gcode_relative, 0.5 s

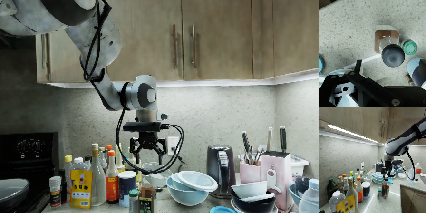R 680 20 236, 2 0 -100, -14 99 -1, 88. Camera 1 -313 469, 92 38 -1, 38 -92 -2

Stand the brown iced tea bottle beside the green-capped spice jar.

G91 G1 X-25.5 Y-2.9 Z33.1 A0.0 B0.0 C0.0 S87.3
